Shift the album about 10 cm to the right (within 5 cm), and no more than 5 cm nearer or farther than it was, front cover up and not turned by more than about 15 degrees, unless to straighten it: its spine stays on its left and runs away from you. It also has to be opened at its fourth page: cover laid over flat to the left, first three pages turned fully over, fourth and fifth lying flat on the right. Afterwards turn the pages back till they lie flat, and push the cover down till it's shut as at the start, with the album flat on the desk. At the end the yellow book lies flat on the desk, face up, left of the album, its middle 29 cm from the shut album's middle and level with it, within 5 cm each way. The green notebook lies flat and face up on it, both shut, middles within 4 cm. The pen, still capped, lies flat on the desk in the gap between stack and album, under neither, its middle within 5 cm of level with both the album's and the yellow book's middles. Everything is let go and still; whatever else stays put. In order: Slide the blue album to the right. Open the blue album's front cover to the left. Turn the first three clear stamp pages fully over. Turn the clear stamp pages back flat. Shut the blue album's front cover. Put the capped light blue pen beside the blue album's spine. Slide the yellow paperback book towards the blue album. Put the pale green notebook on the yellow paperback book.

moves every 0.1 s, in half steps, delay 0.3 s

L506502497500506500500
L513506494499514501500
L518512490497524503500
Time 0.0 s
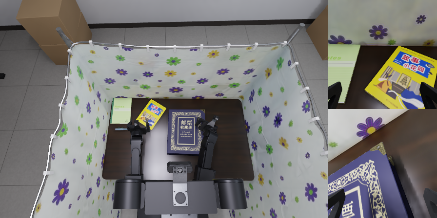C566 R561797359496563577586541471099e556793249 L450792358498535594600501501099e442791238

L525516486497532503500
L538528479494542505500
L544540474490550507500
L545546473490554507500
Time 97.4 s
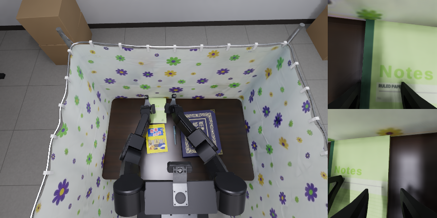C566 R498812391465579551593536508039e563769308 L465820392505586551599491506050e435773296

L497506494
L497508494
L497506494
L496506496
L497506497
L497506497
L496506496
L497506497
R492514491 L496502490499502496500
R487522482 L495500486498502491500
R484526479 L494498487499502490500
R486532478 L488494489500500492500
R482528484499500499500 L485490489502500490500
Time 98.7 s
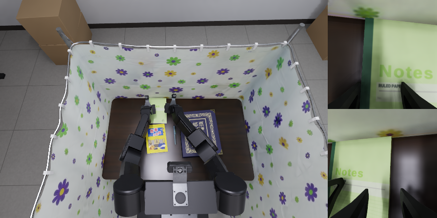C566 R498812392465578552593536508039e563769308 L465820391507586551599490505050e434773295

R480526483 L486488491501500489500
R481524482 L483488496500500492500
R487524485 L483494502
R489524488 L483498505
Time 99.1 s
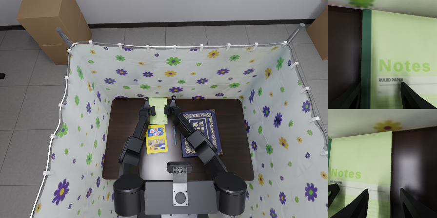C566 R497815390466578552593536507039e562770307 L466820388514585550599483501050e432775292

R486528488e493496504 L484502503
R484526488e494496505 L484506503
R493516493 L484506503
R501512499 L483506502
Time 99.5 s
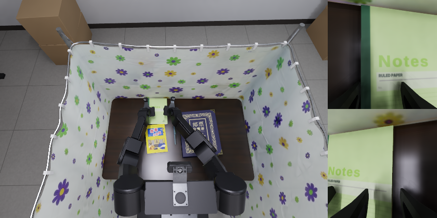C566 R496817390466578552593535507039e561770306 L466820387517585550598481500050e431775291

R501510499 L484506503
R501512499 L483506502
R501510499 L483506502
R503512497 L484506503
R501510499 L484506503
R501510499 L483506502
R503510497 L484506503
R503510497 L484506503
R501510499 L484506503
R501510499 L484506503
R503510497 L483506502
R502510496 L484506503
R503510497 L484506503
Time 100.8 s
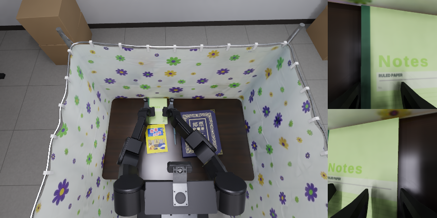C566 R494819388465578552593536508039e561770307 L466820387517585550598481500050e431775290

R501508499 L493506504
R503506497 L500506503
R503506497 L504506504
R502506496 L506506503
R501504499 L511506503
R501504499 L517506504
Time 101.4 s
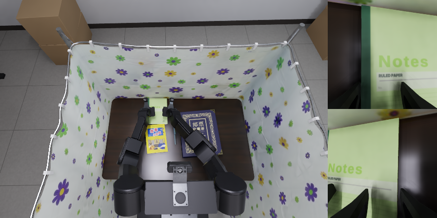C566 R494819389465578552593536508039e560770307 L466820387517585550598480500050e431775290

R501506499 L523506501
R502506496 L525506501
R502506496e504494507 L524506503
R501504499e505492509 L524506503
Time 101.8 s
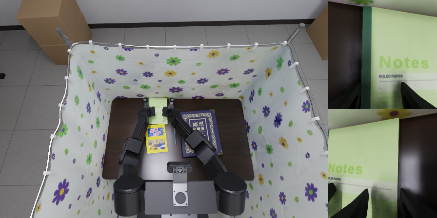C566 R494819389465578552593536508039e560770307 L466820387515585551598481502050e432776291

R499504496 L523506501
R501504499 L523506501
R500504497 L523504501
R500504497 L523504501
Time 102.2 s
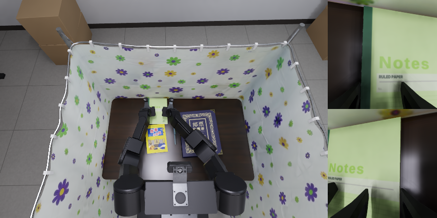C566 R494819388466578552593536507039e561769308 L466820388514585551598481503050e433776291

R500504497 L524504503
R500504497 L524504503
R501504499 L524504503
L524504503
L524504503
L524504503
L523504501
R503500500 L524502503
R506500500 L522498504
R504484507 L522486510
R502468517 L523474517
R500458518 L523464517
R499450517 L520454519504502496500
R495448515506500503500 L517448522507502496500
R494446514508500503500 L513442523509500498500
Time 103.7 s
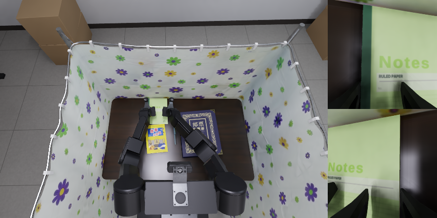C566 R494819388466580549593535506039e561768309 L467820387515586549598482503050e433776291

R491450517508498503500 L511440527511500498500
R489454515508498503500e509484516 L510440532513502496500
R489460515508498503500 L508448530513502496500
R488462514508496503500 L507450531511500498500
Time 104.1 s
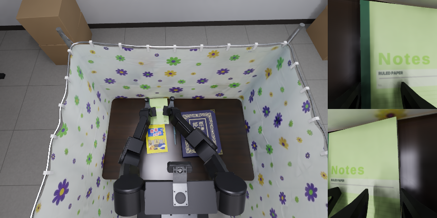C566 R495816388467581548594535504039e562767310 L468820385515588546598481504050e433775291

R487466512507498505500 L504450531511500498500
R488468511507498505500 L504450531511500498500
R488468511507498505500 L504450531513500499500
R488468511507498505500 L503458527511500498500
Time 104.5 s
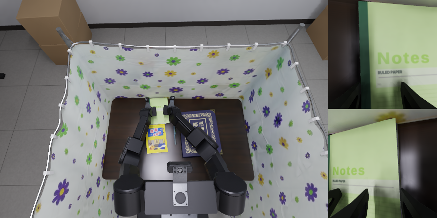C566 R496815389468581549594534504039e563766311 L469819385515588546598481503050e433775291

R485472508506498503500 L503466524509500498500
R491482505 L498478515
R496494501 L498496504
L499504499
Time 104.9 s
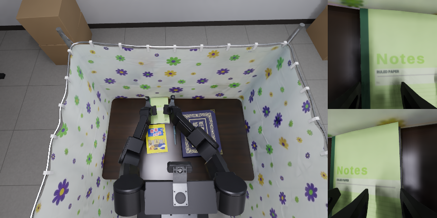C566 R496813390467580550593535506039e563766311 L470815387516586549598480502050e433775292

L497506497
L500506497
L499506499
L499504499
L499504499
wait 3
R513506496500496500500 L494506497500496506500
R527512494500492500500 L493512495499492511500
R529528493500492500500 L492518494498490515500
R540550496 L496526490498490518500
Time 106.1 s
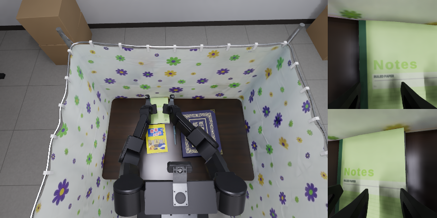C566 R495811390466579551593536507039e564765311 L470813389516585550598481502050e433774293

R526558490494502497500 L502536490497494511500
R516562485492502497500 L505548490
R512554486493502498500 L498550489
R505548487493502498500 L498548486494500503500
